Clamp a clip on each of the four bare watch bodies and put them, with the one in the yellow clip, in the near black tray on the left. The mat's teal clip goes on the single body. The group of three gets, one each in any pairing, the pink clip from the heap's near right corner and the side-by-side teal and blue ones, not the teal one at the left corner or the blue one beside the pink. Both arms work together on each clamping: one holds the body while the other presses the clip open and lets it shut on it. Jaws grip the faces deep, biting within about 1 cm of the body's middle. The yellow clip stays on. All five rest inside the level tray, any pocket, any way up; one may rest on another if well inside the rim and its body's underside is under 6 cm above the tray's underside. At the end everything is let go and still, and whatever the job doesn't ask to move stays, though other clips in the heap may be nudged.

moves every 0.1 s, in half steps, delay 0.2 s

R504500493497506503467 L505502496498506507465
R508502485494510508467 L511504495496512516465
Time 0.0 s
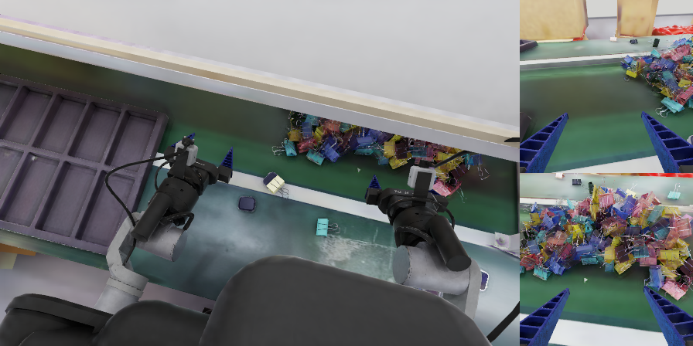C572 R588696309510558581599498488104e567660190 L477699335536529589593499463103e432658212

R514500479493516511480e519496494 L519502492497520524478
R519500473491520511500e527494494 L524502489497524526500
R516500470491518511500 L524502489496524528500
R516500470490520514500 L526504488496524528500
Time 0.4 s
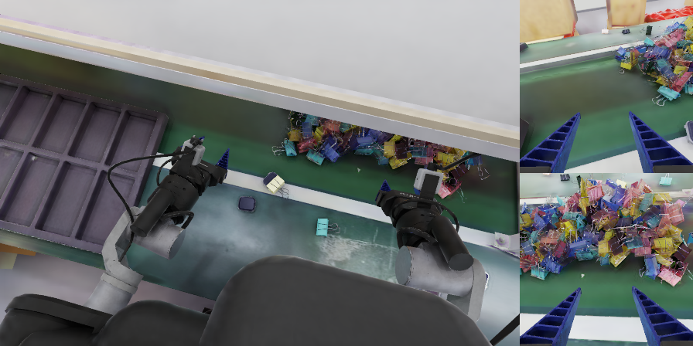C572 R590696305513562577598503480072e568660190 L479700334540535585589507456069e428657215

R522500470490522514500e524496503 L526502490496524528500
R521498473490522514500e538494501 L524504489496524528500
R518500469489520512500 L524500491496526526500e466484554
R515500473489520512500 L524504489494526527500e469482557
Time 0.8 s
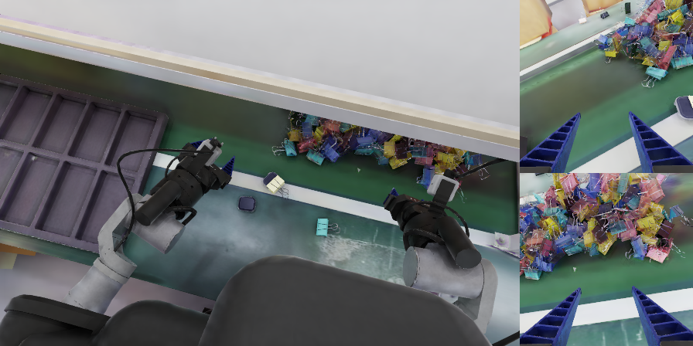C572 R595697298519571568592511463071e571659190 L484702331545548575575524439068e420655223

R520500471490522514500e529494506 L524502491496524528500
R520498471491522513500e539490503 L526502488496524528500
R520500469489520512500 L526502488496524526500
R517500472490520514500 L524504491496524526500
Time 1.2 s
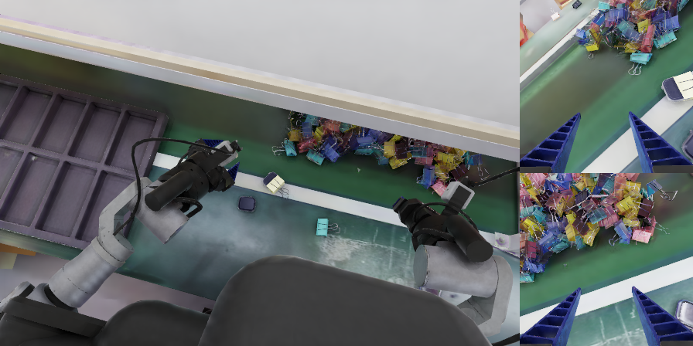C572 R598698291521578559583517447071e575659192 L489703328546561564557535426068e415652234

R520498471490522514500 L524504489496526528500
R518500469490522514500e531490505 L524504489496526528500
R518500471490522514500e539488503 L524502491496524526500
R522504468489520512500 L522504491496524528500
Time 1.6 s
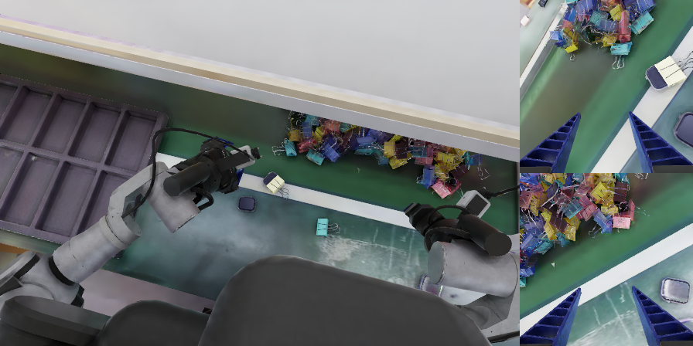C572 R602698284521585548572520434071e578658194 L493704326543573553534541416068e416649246

R522502470490522514500 L520506490496524528500
R522502468490524514500 L520506490494524529500
R520500471490522514500e533486505 L522504491494524529500
R518502469488522514500e540482500 L524502491496524526500
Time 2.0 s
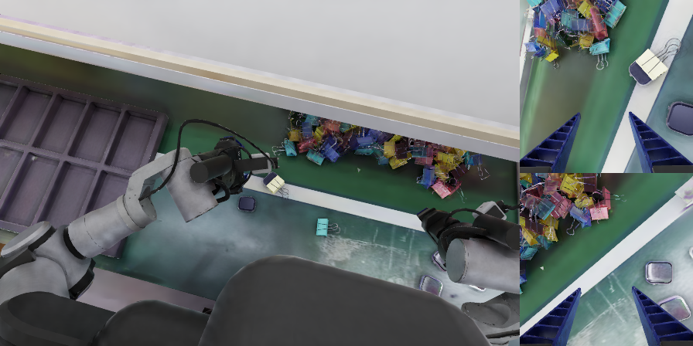C572 R606698278520590538558520421071e584656195 L498705323536583543510543410068e420647257

R524502468487522512500 L524506489496522526500
R520502469490522514500 L522506489496522526500
R520502469490522514500 L524504489494524527500
R520502469490522514500e540478494 L520506490494524529500
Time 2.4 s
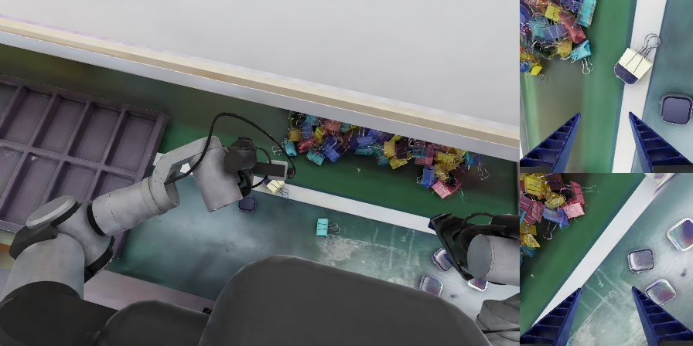C572 R609699272516595528545519413071e588654197 L501706321526590536489540409068e428645266

R520502469490522514500e548472487 L522506491496524528500
R522504464487520512500 L522506489496524528500
R519504465488522514500 L522504489494524529500
R522502468490522514500e541470490 L520504490494522529500
